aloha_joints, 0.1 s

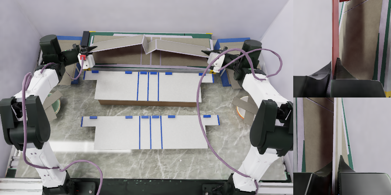R joints -6 118 83 5 -66 -80, 540 -225 185, 45 87 -20, 61 -14 78, 2. L joints 6 119 85 6 63 78, 553 232 188, 49 -84 -21, -61 -17 -77, 2. Camera 6 6 914, 41 1 -91, 2 -100 0
[0.097, 2.071, 1.482, 0.100, 1.096, 1.356, 0.03, -0.105, 2.057, 1.441, 0.094, -1.149, -1.392, 0.03]

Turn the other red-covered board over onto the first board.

[0.105, 2.063, 1.476, 0.184, 0.996, 1.373, 0.00, -0.109, 2.051, 1.439, 0.204, -0.986, -1.374, 0.00]
